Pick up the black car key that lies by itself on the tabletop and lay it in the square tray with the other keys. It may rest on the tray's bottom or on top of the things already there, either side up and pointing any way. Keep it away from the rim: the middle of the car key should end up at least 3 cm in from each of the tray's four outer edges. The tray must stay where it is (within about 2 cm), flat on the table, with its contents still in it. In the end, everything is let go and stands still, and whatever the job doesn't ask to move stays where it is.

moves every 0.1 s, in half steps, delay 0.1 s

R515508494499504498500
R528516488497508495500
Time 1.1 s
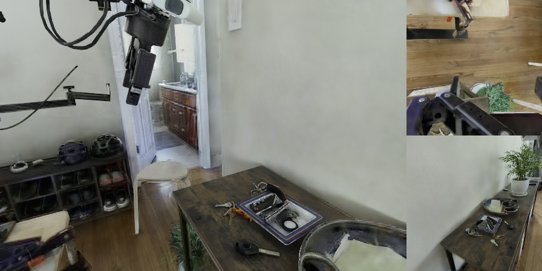C519 R464515360459590512466473590088e392422294

R552530478495516491500
R571542471491522489500
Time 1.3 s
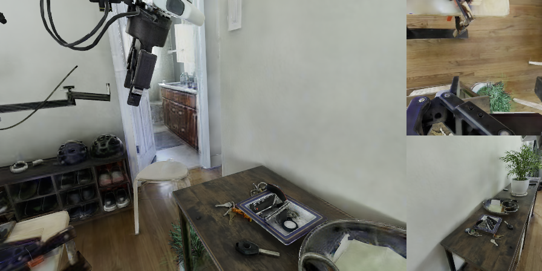C519 R465515360460591512468473591088e393422295

R559536474492518491500
R564540474492520491500
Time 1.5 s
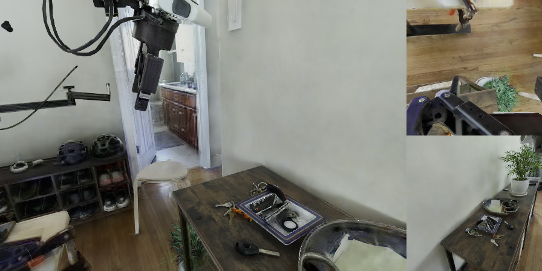C519 R471519357463592513472476593088e394422296

R570544472490522487500
R573546470490524487500
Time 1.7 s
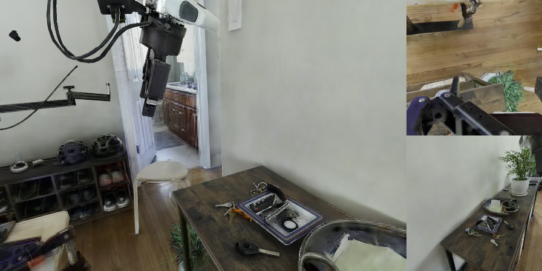C519 R475522356466593513476478595088e396422297

R576552467489524486491
R577556466489526486491
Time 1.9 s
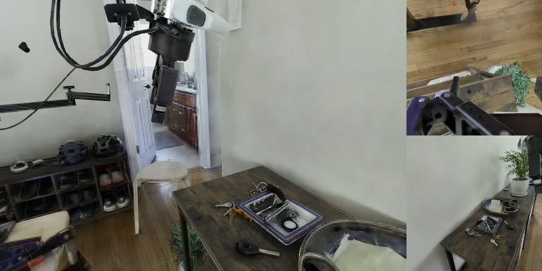C519 R479524354469594513479480596088e398422298

R577556466489526486492
R576560467487526487494
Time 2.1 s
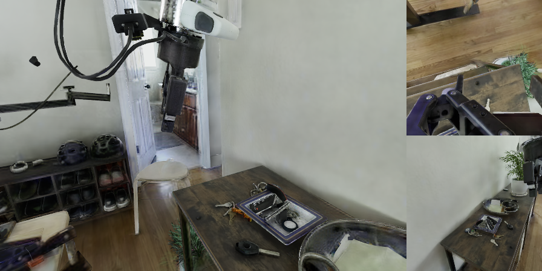C519 R484528352473595512485483597079e400422299

R577562468487526487493
R575562469488526488493
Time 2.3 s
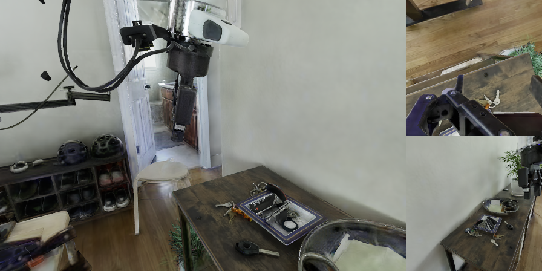C519 R490533349476596512490486598076e403422300

R573564470490526487494
R572568469489526486494
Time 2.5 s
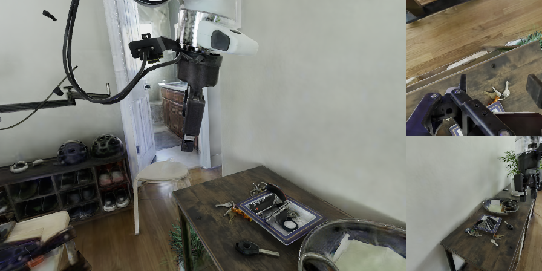C519 R495537347480597511496488599072e407422301

R570566470489526486495
R568570469489526486494
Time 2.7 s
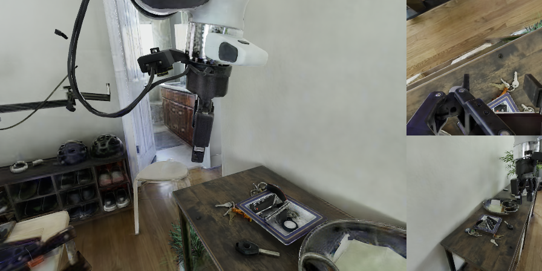C519 R501543345484598509503491600066e412423303

R567572472489526486494
R564572471489526486495
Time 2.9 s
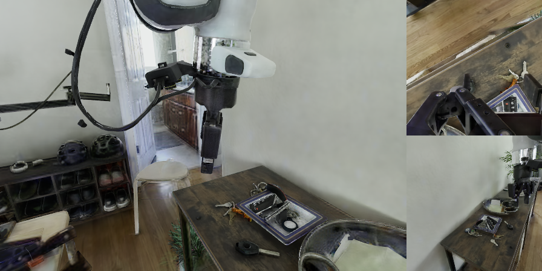C519 R504547343487599508508493599063e415423304

R561576473489526486500
R559578474489524486500
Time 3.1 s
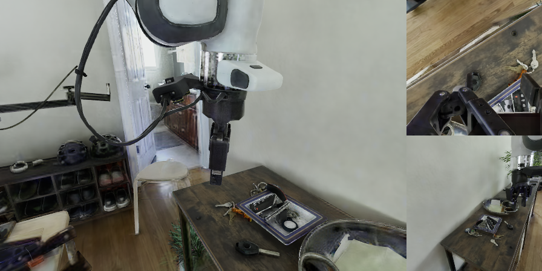C519 R509554341492599506515495599060e420425306

R553574475490524487500
R540554481492518491500
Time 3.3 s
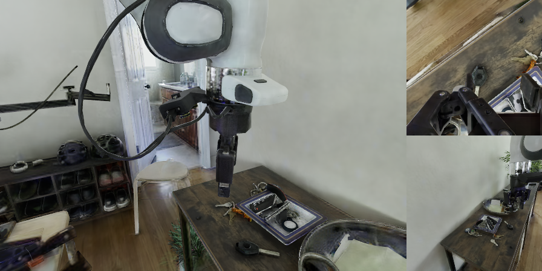C519 R512558340494600504519497598060e423426307

R535546484493514492500
R534536487493512492500
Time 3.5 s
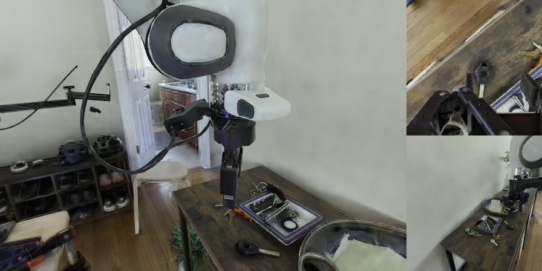C519 R514563339496600503523498597060e427427309

R535532488495512491500
R533530489495512491500
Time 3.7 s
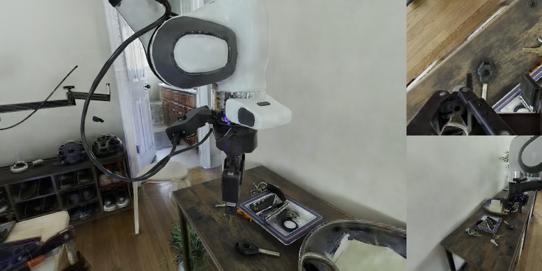C519 R515566338497600502526499597060e429428309

R530526492496510493500
R525522492497506495500
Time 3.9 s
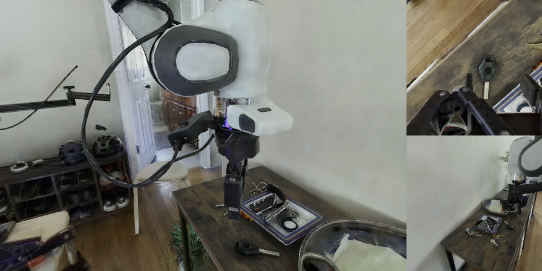C519 R517568337499600501528499596060e431429310

R525518495497504495500
R525516495
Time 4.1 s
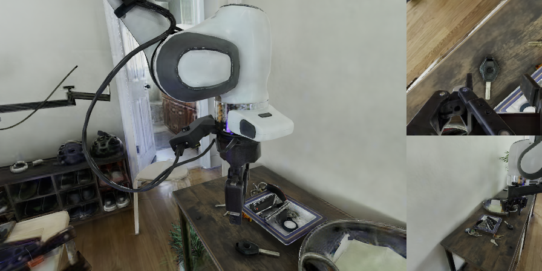C519 R517570337499600501529500596060e432429310

R525516495
R524516493
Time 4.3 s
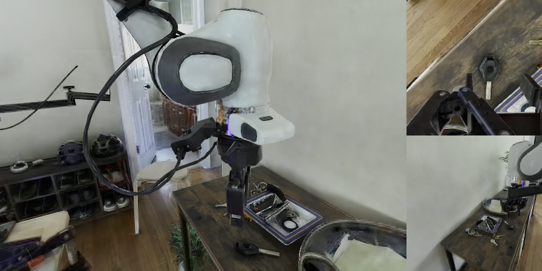C519 R518571337500600500529500596060e434430311

R520512495
R519506496
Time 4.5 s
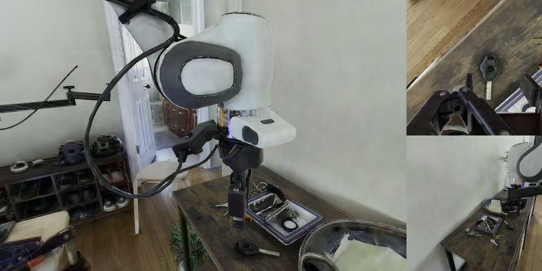C519 R519573336500600500530500595060e435431311

R517502497
R517498497
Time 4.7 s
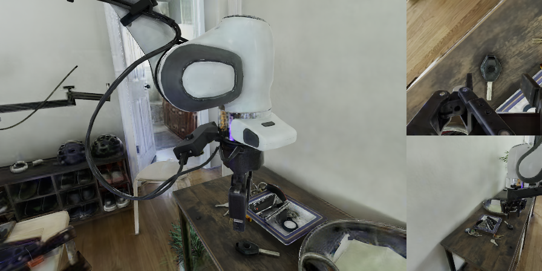C519 R519573336500600500530500595060e435431311

R516498495
R514498496
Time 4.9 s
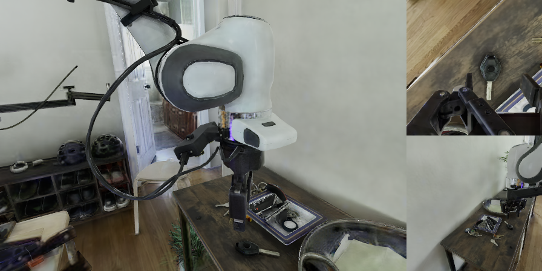C519 R519573336500600500530500595060e435431311

R512500497
R508500498
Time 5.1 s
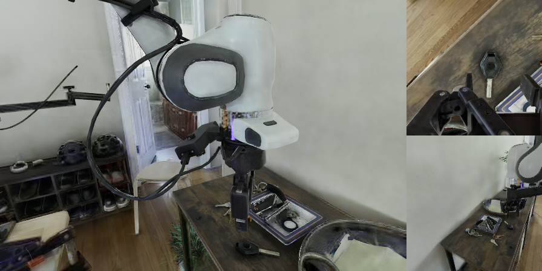C519 R520573336501600500530500595060e435431311

R504502500
hold
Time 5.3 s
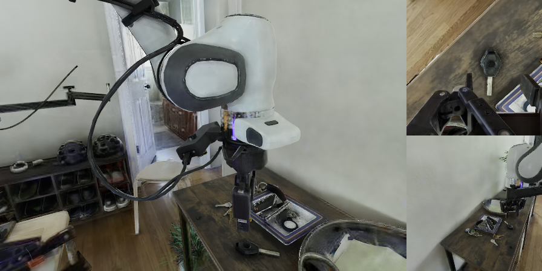C519 R521573336501600500530500595060e436431311

hold
hold
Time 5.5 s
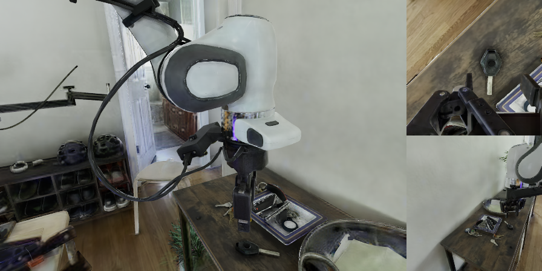C519 R521573336501600500530500595060e436431312

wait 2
R501516502
R505534501
R505556501
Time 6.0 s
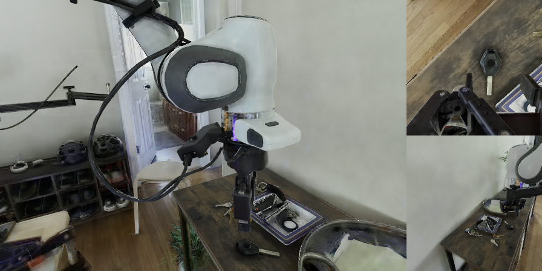C519 R521574336502600500530500595060e436432312

R507568500501498502500
R507568503
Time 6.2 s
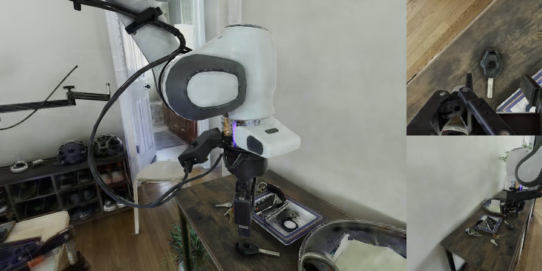C519 R521577336502600499530500595060e439433313

R507560503
R507550503
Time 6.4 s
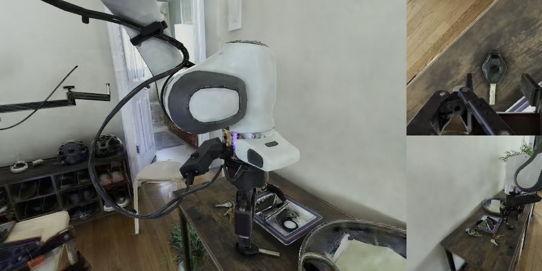C519 R521583335501600499530501595060e442435314

R505538504
R503530505
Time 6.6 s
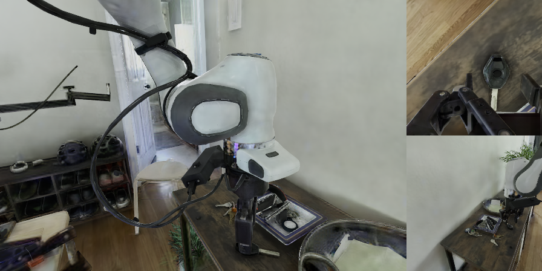C519 R522587335501600498530501595060e445437315

R503524505
R501514506
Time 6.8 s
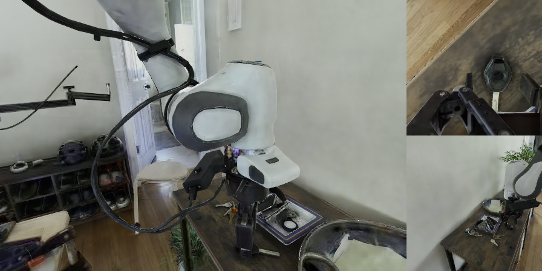C519 R522589335501600498530502595060e446439316

R501514506
R500514507
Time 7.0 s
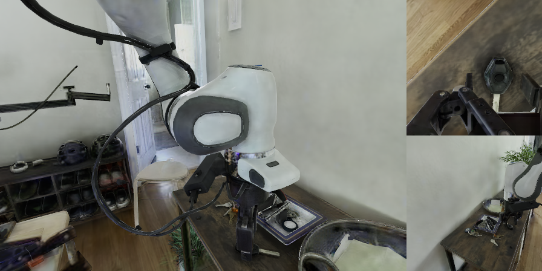C519 R522590335501600498530502595060e447439316

R500518507
R499516505
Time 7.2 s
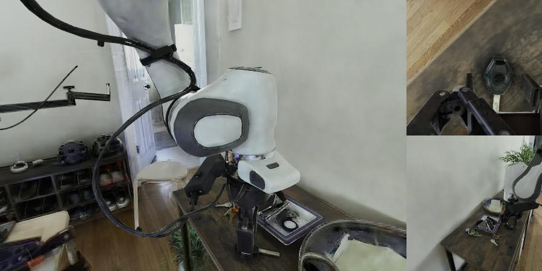C519 R522591335501600498530502595060e448440316

R499512505
R500506507
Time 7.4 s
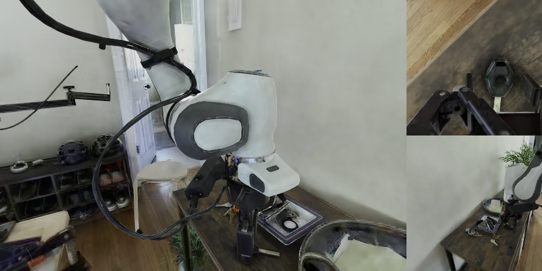C519 R522592335501600498530502595060e449441317

R500502507
R500500507
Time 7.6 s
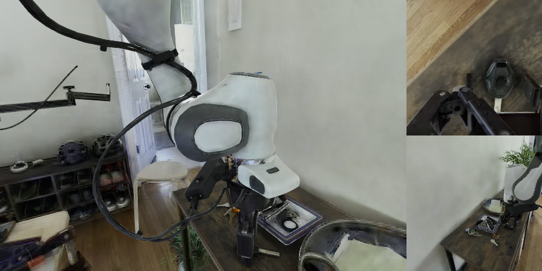C519 R522593335501600498530501595060e449441317

R499500505
R498500504
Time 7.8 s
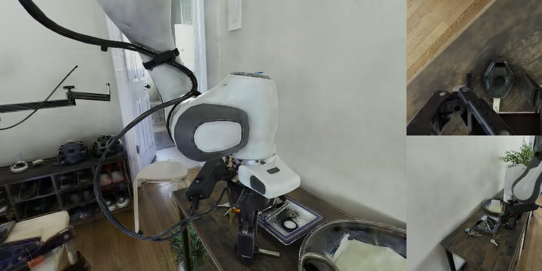C519 R522593336501600499530501595060e449441317

hold
hold
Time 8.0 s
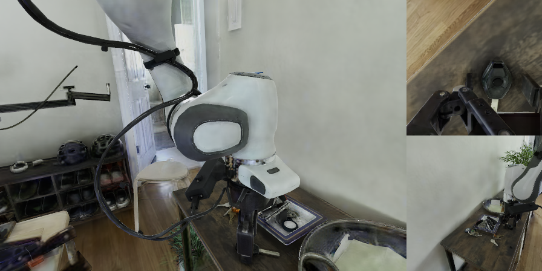C519 R522593336501600500529500596060e449441317

hold
hold
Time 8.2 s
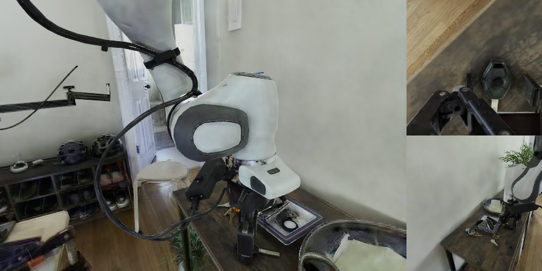C519 R522593336501600500529500596060e449441316

hold
hold
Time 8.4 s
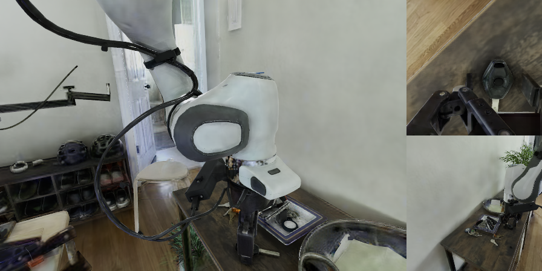C519 R522593336501600500529500596060e449441316

hold
R498500501500500500460
R499500498500500500460
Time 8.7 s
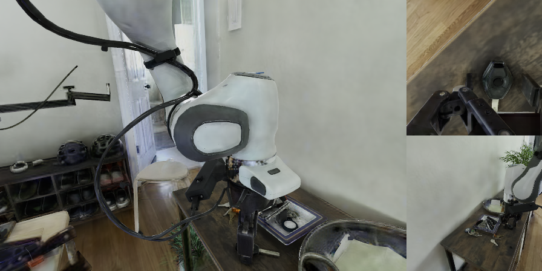C519 R522593336501600500529500596059e449441316

R499500498500500500460
R497502499498500501460
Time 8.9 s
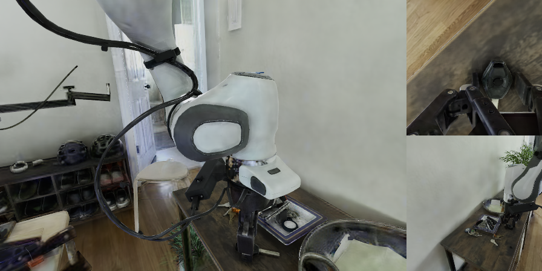C519 R523592336501600500530499596037e449441316

R496504500498500501463
R496504500498500501465
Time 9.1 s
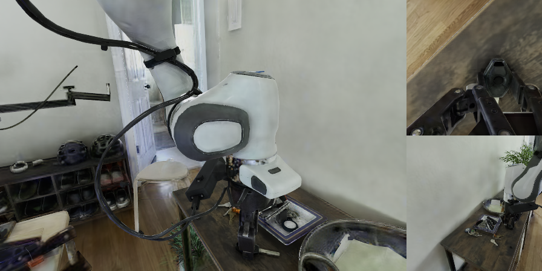C519 R523592336501600500530499596035e449441316

R496504500498500501465
R496504500498500501465
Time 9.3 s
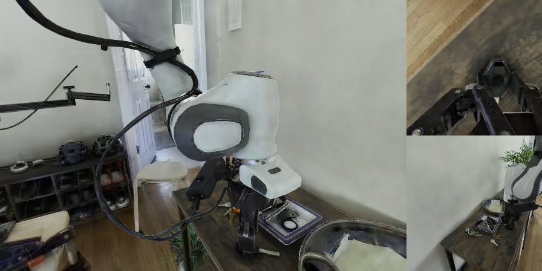C519 R522592336501600500529499596035e449441316

R496504500
R496504500
R496504500
R496504500
R495486499
R493468497
R493442497498492501490
R495416496498484501490
R501402495498470501490
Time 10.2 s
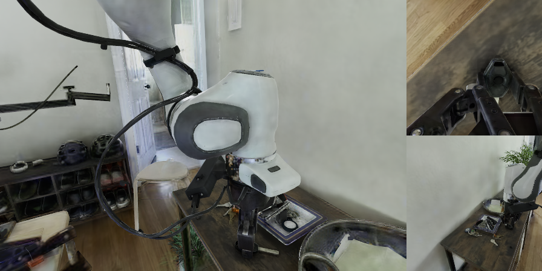C519 R522591337501600500528500596035e448440316

R506396494500460500490
R516404495500452500490
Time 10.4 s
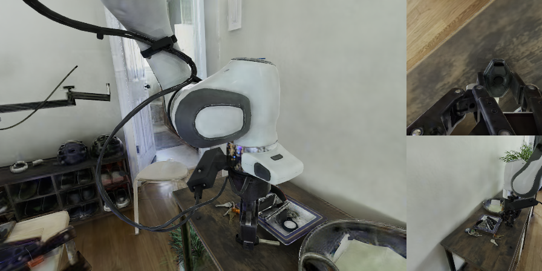C519 R523584337501600500518500598035e444437315

R522414498500448500490
R536428502498446501490
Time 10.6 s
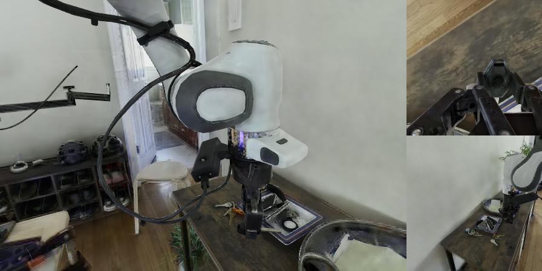C519 R524580338501600501509499600035e442435314

R547440505498446501490
R556454508498446501490
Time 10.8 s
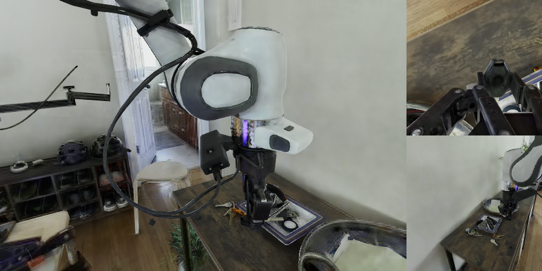C519 R527575339501600501492499600035e441435313

R563466509498446501490
R569482510498446501490
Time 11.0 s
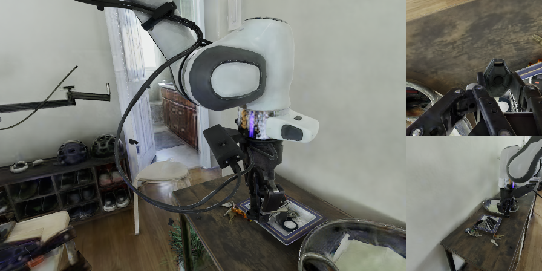C519 R529573340501600501482499598035e442435313

R571494509498446501490
R556498504498460501490
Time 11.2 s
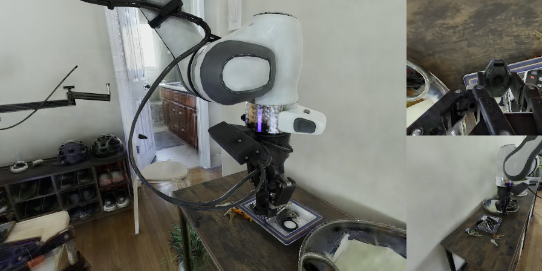C519 R533572342501600501468499595035e443436313

R550502503498466501490
R548502502498468501490
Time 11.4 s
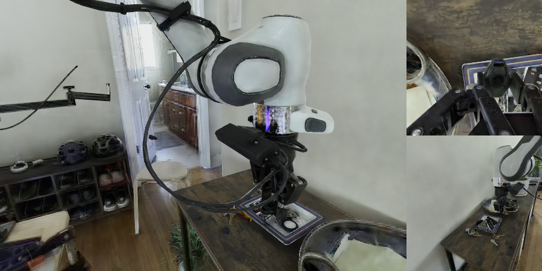C519 R537573343501600502459499591035e446438314

R545498501498468501490
R541496499498474501490
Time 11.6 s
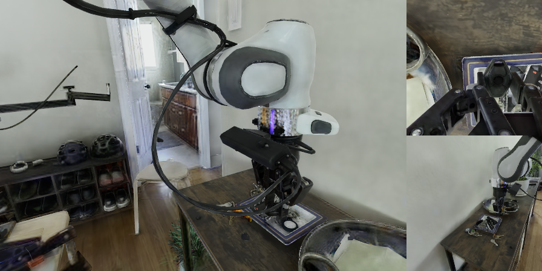C519 R539575344501600502452499588035e448440314

R536494497498482501490
R532494495498486501490
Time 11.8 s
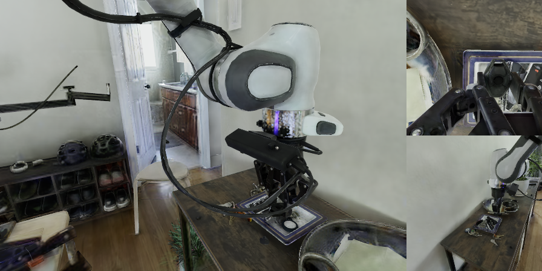C519 R541575345501600502447499585035e450441314

R530494496498488501490
R529494494498490501490
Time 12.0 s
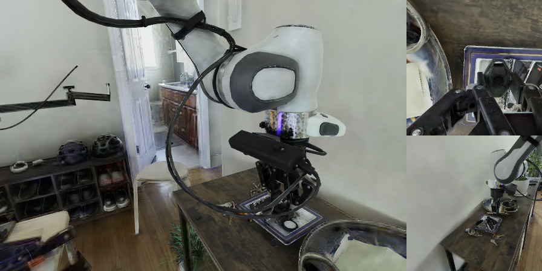C519 R543577345501600502443499582035e452442314

R529494494497490499490
R525492492497492499490
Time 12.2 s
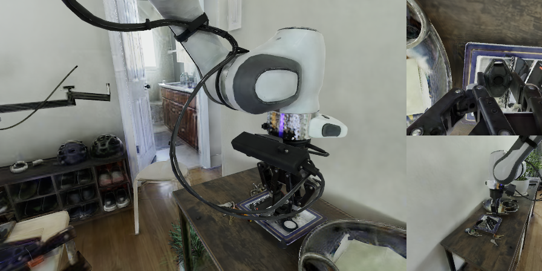C519 R544577346501600502442499582035e452443315

R521488492
R518486491
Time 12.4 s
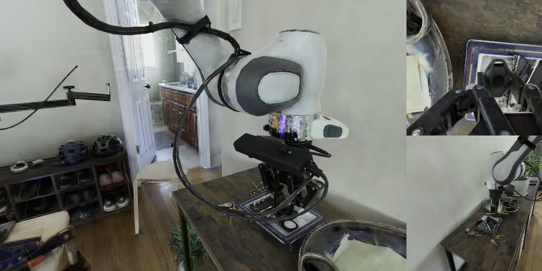C519 R544578346501600501441499581035e453444315

R515482491
R514482489
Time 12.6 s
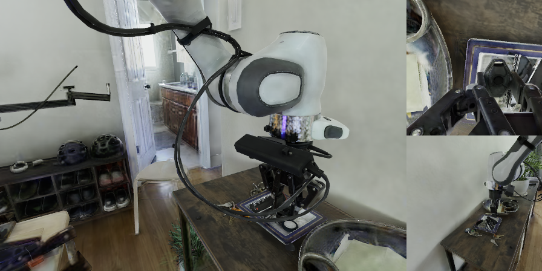C519 R545578346501600501441500580035e453444315

R511484491
R507488491
